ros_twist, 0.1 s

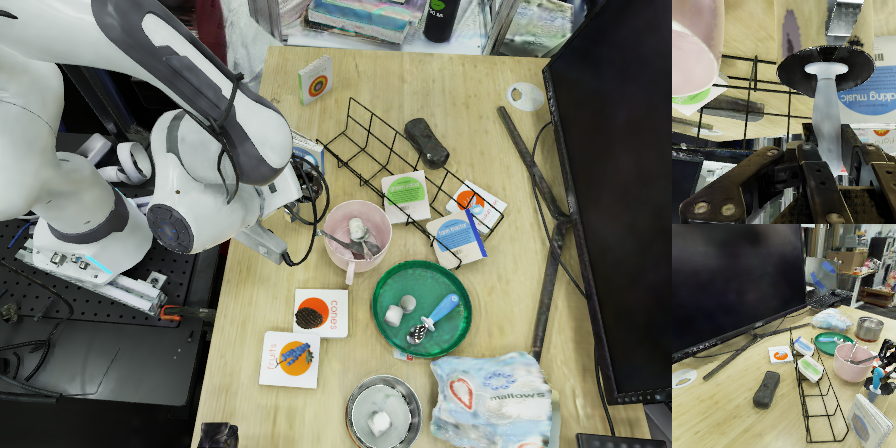R 370 119 130, 37 70 -61, -88 47 0, 23. Camera 456 -337 797, -3 46 -89, 100 7 0

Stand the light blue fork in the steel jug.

twist: {linear: {x: 0.001, y: 0.006, z: -0.030}, angular: {x: 0.00, y: 0.00, z: 0.00}}
gripper: {position: 0.000}
